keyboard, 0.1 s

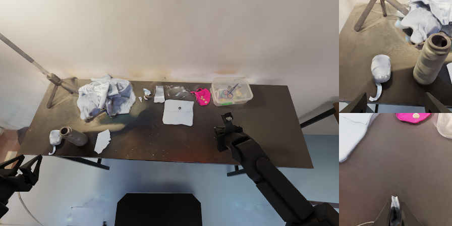R 185 613 210, -26 71 65, 93 1 37, 10. L -453 510 83, 0 50 87, 100 0 0, 55. Camera 659, -1 90 43, 100 2 0

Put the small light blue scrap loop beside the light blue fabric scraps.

R> a12 r3 w11 x2
